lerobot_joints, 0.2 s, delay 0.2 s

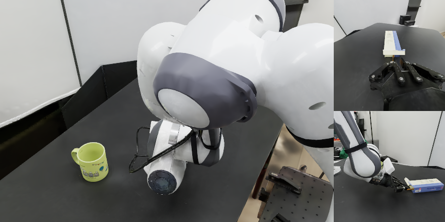R joints 22 43 -30 -130 -109 141 -4, 491 -250 37, 33 -83 -46, -93 -37 0, 20. Camera 147 381 751, 42 -66 -63, -85 -53 0
{"j1.pos": 21.5, "j2.pos": 43.0, "j3.pos": -30.3, "j4.pos": -130.2, "j5.pos": -108.7, "j6.pos": 140.7, "j7.pos": -3.7, "grip.pos": 23}

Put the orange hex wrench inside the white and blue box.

{"j1.pos": 20.4, "j2.pos": 46.6, "j3.pos": -29.3, "j4.pos": -127.4, "j5.pos": -109.8, "j6.pos": 140.5, "j7.pos": -1.5, "grip.pos": 23}
